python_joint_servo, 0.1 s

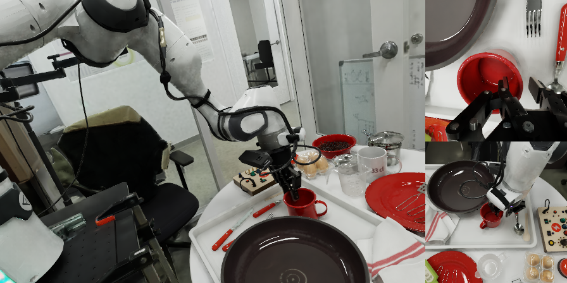R joints 29 73 -21 -88 25 154 1, 624 71 70, 0 -17 -99, 3 99 -17, 37. Camera 240 -475 551, 31 88 -35, 87 -41 -27
arm.servo_j([0.514, 1.269, -0.364, -1.540, 0.429, 2.692, 0.014])
arm.gripper.move(0.037)

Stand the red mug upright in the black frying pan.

arm.servo_j([0.519, 1.264, -0.366, -1.549, 0.428, 2.692, 0.016])
arm.gripper.move(0.033)
